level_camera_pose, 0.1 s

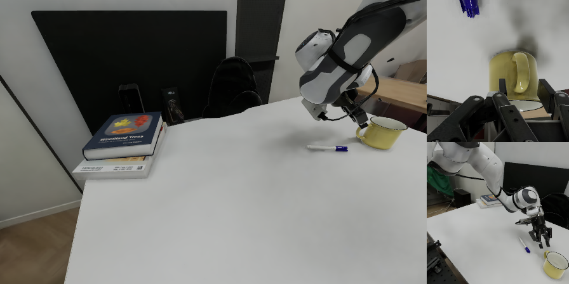R 495 291 516, 70 71 -7, 12 -1 99, 42. Camera 377, -1 58 82, 100 2 0
R624573379570571493512499599042

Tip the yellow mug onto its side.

R624574380570571492512500599042
